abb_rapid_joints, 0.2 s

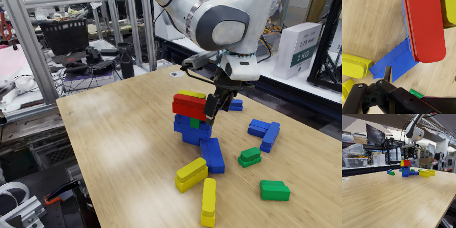R joints -9 25 3 -105 10 125 61, 619 -35 132, -7 17 -98, 96 28 -2, 88. Camera 233 -405 494, 43 71 -55, 83 -55 -6
MoveAbsJ [-8.6,24.7,2.8,-104.9,10.2,124.8,60.9], vmax, fine, tool0;
g_MoveTo 87.8;

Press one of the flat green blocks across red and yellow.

MoveAbsJ [-6.8,30.7,-2.9,-99.6,7.1,128.2,76.5], vmax, fine, tool0;
g_MoveTo 87.7;
